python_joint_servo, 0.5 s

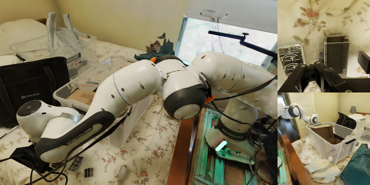R joints 38 71 -8 -56 7 128 115, 663 421 45, 6 -1 -100, 99 12 6, 62. Camera 211 571 716, 32 -72 -62, -89 -45 5
arm.servo_j([0.662, 1.242, -0.134, -0.986, 0.122, 2.242, 2.000])
arm.gripper.move(0.062)

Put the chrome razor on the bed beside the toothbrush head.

arm.servo_j([0.673, 1.078, -0.145, -1.082, 0.113, 2.170, 1.996])
